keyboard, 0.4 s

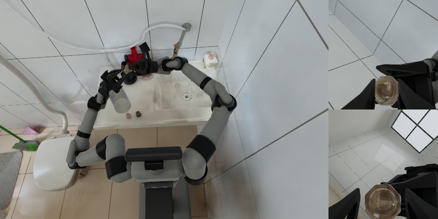R -170 607 530, -83 -41 -39, -56 71 43, 49. L -187 611 511, 80 -56 20, 59 69 -42, 23. Camera 1028, -2 88 47, 100 2 0

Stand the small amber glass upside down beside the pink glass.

R> d24 f8 w7 e1 l3 L> x23
